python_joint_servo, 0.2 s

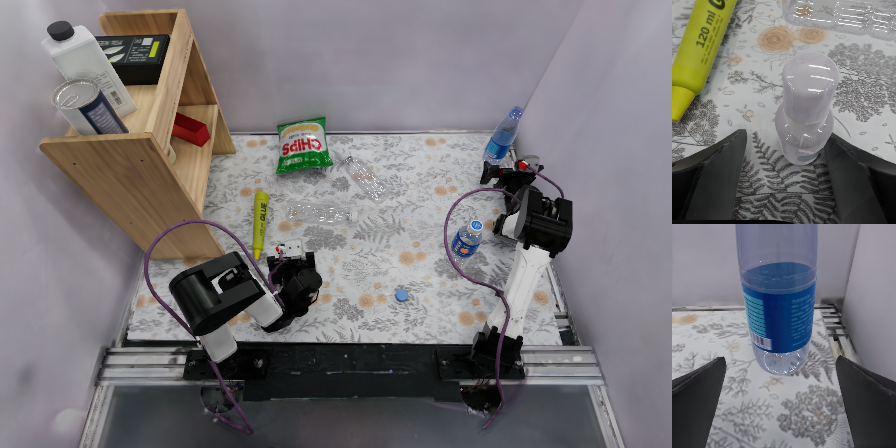R joints -22 144 71 83 -21 4, 577 -469 66, 99 -1 15, -1 -100 0, 89. L joints -54 98 15 50 -59 -27, 275 163 24, 94 16 -29, 15 -99 -5, 66. Camera -167 29 961, 51 1 -86, 0 -100 -1
right.servo_j([-0.386, 2.522, 1.236, 1.449, -0.365, 0.064])
right.gripper.move(0.089)
left.servo_j([-0.948, 1.711, 0.262, 0.865, -1.024, -0.468])
left.gripper.move(0.066)

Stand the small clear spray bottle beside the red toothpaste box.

right.gripper.move(0.090)
left.servo_j([-0.934, 1.705, 0.276, 0.879, -0.976, -0.471])
